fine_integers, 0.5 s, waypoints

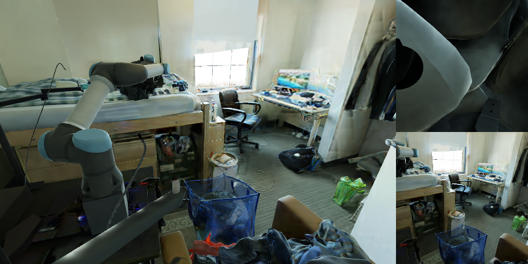R 876 -330 1150, 40 5 -91, 11 -99 -1, 55. Camera -711 -129 1434, 85 -35 -39, -38 -93 0
87623,-33039,115020,-30439,-1598,-6414,5525

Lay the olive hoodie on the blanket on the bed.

89305,-32636,115351,-30276,-1581,-7104,5515
